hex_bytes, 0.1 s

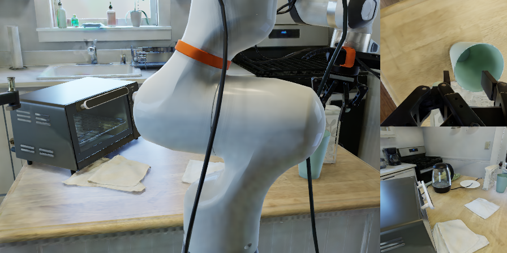R 373 288 983, -12 99 1, -98 -12 18, 44. Camera 468, 0 31 95, 100 0 0

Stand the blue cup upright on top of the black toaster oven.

7FF80380A8008008007F8
